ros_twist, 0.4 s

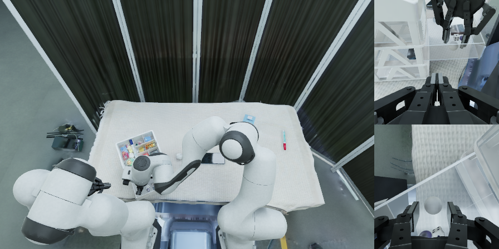R 207 256 103, 2 21 -98, 100 -8 0, 36. L 187 420 156, 31 -76 -58, -92 -38 0, 1. Camera -161 -24 1243, 56 3 -83, 3 -100 -2

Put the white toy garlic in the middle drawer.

right_twist: {linear: {x: 0.000, y: -0.002, z: 0.026}, angular: {x: 0.00, y: 0.00, z: 0.00}}
right_gripper: {position: 0.036}
left_twist: {linear: {x: 0.000, y: 0.000, z: 0.000}, angular: {x: 0.00, y: 0.00, z: -0.01}}
left_gripper: {position: 0.000}
